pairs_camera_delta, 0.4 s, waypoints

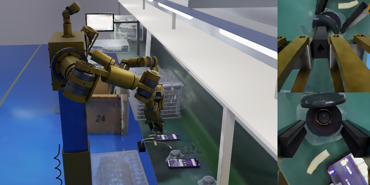R 116 237 2088, 21 65 73, 92 13 -38, 54. L 128 172 2109, 8 100 2, -97 9 -21, 0. Camera 958, 0 -94 -34

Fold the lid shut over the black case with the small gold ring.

R: position x=+0 y=+0 z=+0 grip=-17 | L: position x=-5 y=+11 z=-11 rotation rx=+0.1 ry=-0.1 rz=+0.2
